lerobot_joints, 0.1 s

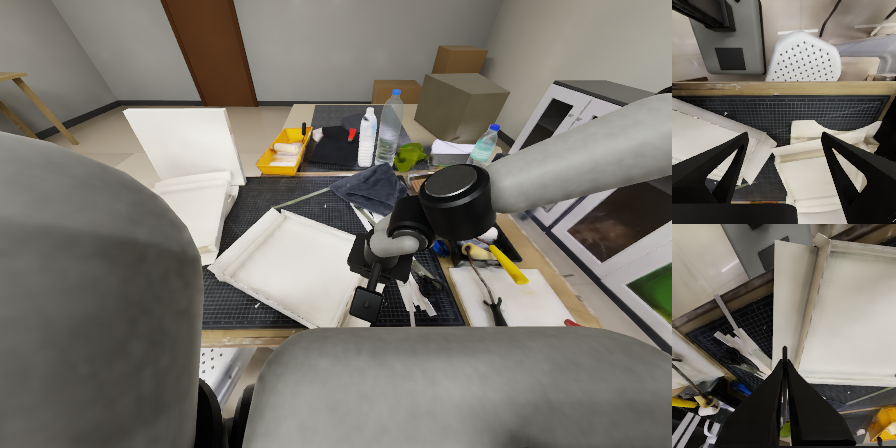R joints -104 43 -105 -136 -8 17 -58, 285 -19 109, 11 -4 -99, 36 93 0, 4. L joints -63 119 -67 -128 -89 -66 3, 226 408 155, 1 0 -100, 0 100 0, 89. Torso joints 553. Base. Camera 64 61 488, 70 0 -71, 0 -100 0
{"right_j1.pos": -104.3, "right_j2.pos": 42.9, "right_j3.pos": -105.1, "right_j4.pos": -136.3, "right_j5.pos": -8.4, "right_j6.pos": 16.6, "right_j7.pos": -57.8, "right_grip.pos": 5, "left_j1.pos": -63.4, "left_j2.pos": 118.7, "left_j3.pos": -66.9, "left_j4.pos": -128.0, "left_j5.pos": -89.5, "left_j6.pos": -66.4, "left_j7.pos": 3.1, "left_grip.pos": 99, "t1.pos": 553.4, "forward.pos": 0.0, "left.pos": 0.0, "turn_left.pos": 0.0}

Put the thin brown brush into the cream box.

{"right_j1.pos": -102.9, "right_j2.pos": 35.7, "right_j3.pos": -103.0, "right_j4.pos": -136.4, "right_j5.pos": -4.2, "right_j6.pos": 24.3, "right_j7.pos": -57.7, "right_grip.pos": 0, "left_j1.pos": -63.4, "left_j2.pos": 118.7, "left_j3.pos": -66.9, "left_j4.pos": -128.0, "left_j5.pos": -89.5, "left_j6.pos": -66.4, "left_j7.pos": 3.1, "left_grip.pos": 99, "t1.pos": 553.4, "forward.pos": 0.0, "left.pos": 0.0, "turn_left.pos": 0.0}
